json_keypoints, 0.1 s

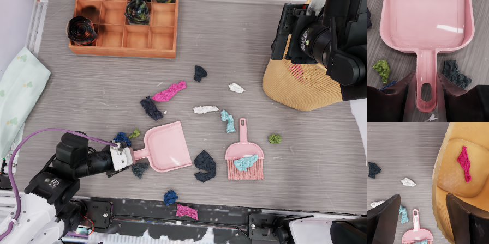R 437 -213 279, 68 4 -73, 5 -100 -1, 61. L 178 145 47, 28 -79 -54, -94 -34 0, 25. Camera 161 -1 751, 18 1 -98, 7 -100 0
{"right": {"points": [354.5, -217.6, 366.3, 434.8, -172.9, 279.2, 438.4, -253.6, 278.6]}, "left": {"points": [144.2, 240.2, 111.9, 156.7, 137.3, 47.2, 199.3, 152.6, 47.0]}}

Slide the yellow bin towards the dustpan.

{"right": {"points": [342.6, -224.1, 384.6, 421.2, -176.9, 297.3, 428.0, -257.7, 297.3]}, "left": {"points": [144.3, 240.2, 112.0, 168.8, 141.6, 47.3, 187.7, 148.4, 47.2]}}
